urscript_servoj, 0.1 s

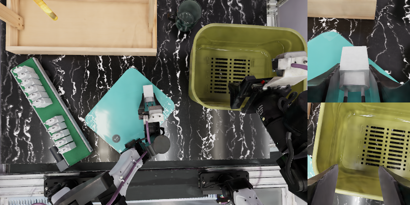R joints 9 77 79 -42 4 3, 363 -254 281, 78 6 -62, 8 -100 0, 57. L joints -60 126 52 58 -64 -13, 348 -7 54, 99 7 -11, 7 -100 -2, 36. Camera 313 0 741, 1 -4 -100, -2 -100 4
servoj([0.1621, 1.3390, 1.3769, -0.7249, 0.0642, 0.0550]) # right
rq_move(88) # right
servoj([-1.0549, 2.2060, 0.9140, 1.0121, -1.1159, -0.2347]) # left
rq_move(149) # left

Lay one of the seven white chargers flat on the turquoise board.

rq_move(92) # right
servoj([-1.0657, 2.2637, 0.9327, 1.0789, -1.1432, -0.2143]) # left
rq_move(182) # left
